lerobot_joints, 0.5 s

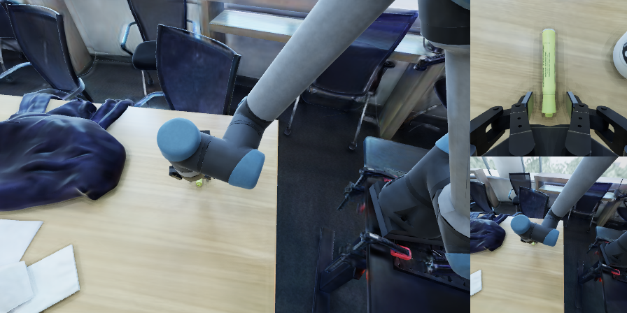R joints -189 -57 118 -160 -110 68, 552 -40 27, 7 -36 -93, -98 -20 0, 42. Camera 393 330 576, 9 -64 -76, -99 -15 1
{"j1.pos": -189.3, "j2.pos": -56.5, "j3.pos": 118.2, "j4.pos": -159.7, "j5.pos": -110.3, "j6.pos": 67.9, "grip.pos": 49}

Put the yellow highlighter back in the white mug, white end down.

{"j1.pos": -189.2, "j2.pos": -56.2, "j3.pos": 118.4, "j4.pos": -160.2, "j5.pos": -110.4, "j6.pos": 68.0, "grip.pos": 0}
